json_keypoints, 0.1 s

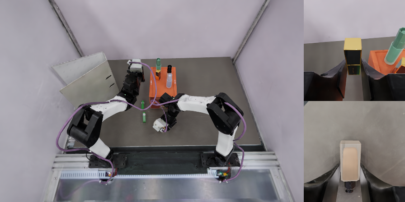R 198 -23 21, -32 38 -87, 66 74 8, 32. L 459 124 246, 100 -10 -2, -10 -100 0, 22. Camera -155 30 924, 51 3 -86, -1 -100 -4
{"right": {"points": [236.9, -68.9, 124.7, 180.9, -42.3, 18.6, 215.6, -3.3, 23.0]}, "left": {"points": [339.8, 135.5, 247.4, 457.2, 103.1, 245.6, 461.2, 145.1, 245.7]}}

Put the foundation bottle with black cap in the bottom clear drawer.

{"right": {"points": [240.1, -72.7, 132.6, 194.8, -34.1, 27.9, 208.0, -19.2, 29.6]}, "left": {"points": [332.8, 129.4, 244.6, 451.2, 106.9, 244.4, 453.2, 126.8, 244.8]}}
